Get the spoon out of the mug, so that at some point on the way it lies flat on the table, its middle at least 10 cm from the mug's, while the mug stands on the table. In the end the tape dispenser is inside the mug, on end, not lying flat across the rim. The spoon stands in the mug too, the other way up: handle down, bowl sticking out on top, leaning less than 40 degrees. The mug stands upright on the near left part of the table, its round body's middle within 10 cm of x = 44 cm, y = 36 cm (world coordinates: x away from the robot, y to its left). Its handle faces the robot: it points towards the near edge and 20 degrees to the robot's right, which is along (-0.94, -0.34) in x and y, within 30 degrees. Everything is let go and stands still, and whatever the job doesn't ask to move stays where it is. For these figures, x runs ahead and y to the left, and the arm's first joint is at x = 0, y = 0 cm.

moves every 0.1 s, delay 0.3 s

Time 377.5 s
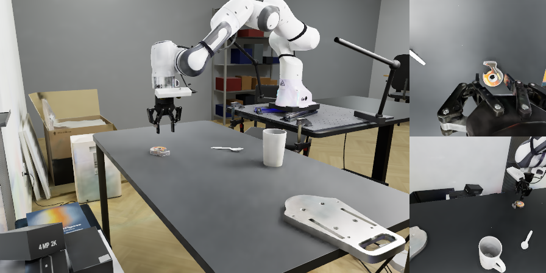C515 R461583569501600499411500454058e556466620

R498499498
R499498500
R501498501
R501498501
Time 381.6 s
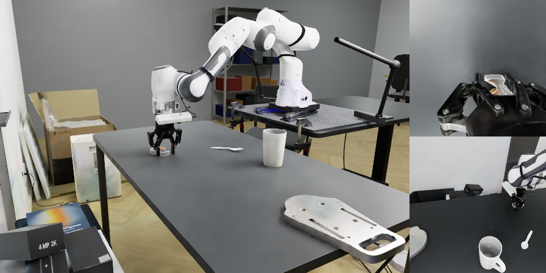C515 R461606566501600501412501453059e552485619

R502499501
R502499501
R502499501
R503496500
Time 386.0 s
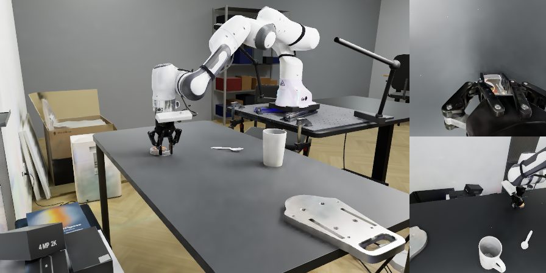C515 R461604565500600501412501453040e553482618

R543448493491495488490
R553458491489495485490
R557468489488494485490
R543481492490496488490
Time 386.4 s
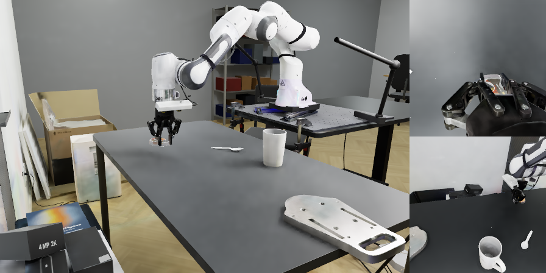C515 R462592564501600498412500452040e554473619

R540483492489496488490
R539481491488496488490
R543476489487495486490
R532478491489496489490
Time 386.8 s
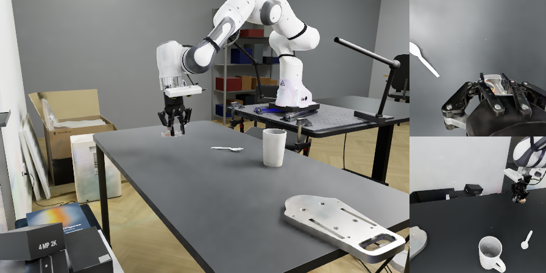C515 R476583562512599491415506448040e558459621

R533475489489496489490
R535474488488496489490
R541472486486495487490
R530477489488497490490
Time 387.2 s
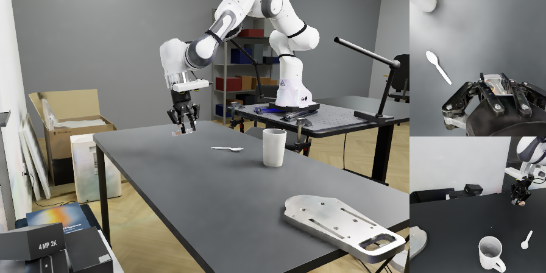C515 R486579560523596484418510444040e559452624

R530474489488497490490
R533472488488496489490
R539470486486496487490
R528475488488497490490
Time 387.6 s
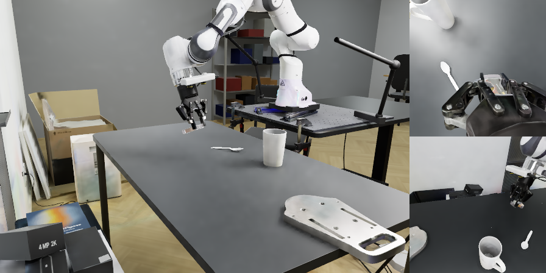C515 R497574558532592477421513439040e560447627

R528473488488497490490
R530472488487497489490
R536468485486496488490
R526473488488497491490
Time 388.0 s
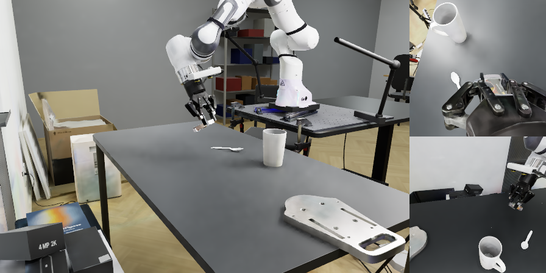C515 R509568556543586471426515435040e561442630

R526472488488497491490
R529470487487497490490
R535467485486496488490
R524472488488498491490
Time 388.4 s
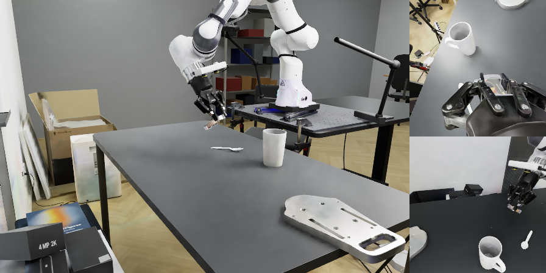C515 R518564554551579467430517431040e561439633

R525472487488498490490
R528471486487498489490
R534468485485497488490
R523473487488498491490
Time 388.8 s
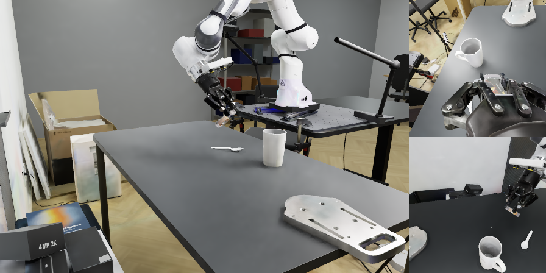C515 R529558551561570463435518427040e562436635

R524474487487498491490
R528473486486498490490
R534472484485497488490
R538475483485497487490
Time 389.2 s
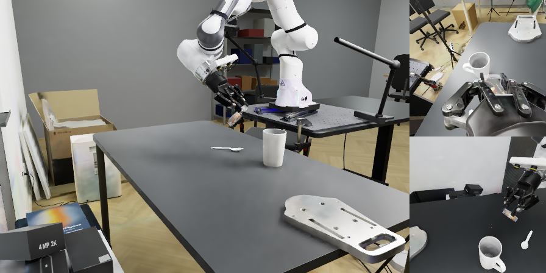C515 R539554549568562460439518423040e563435636

R539478483484497487490
R536481483485497488490
R523484485487499490490
R517486485488500491490
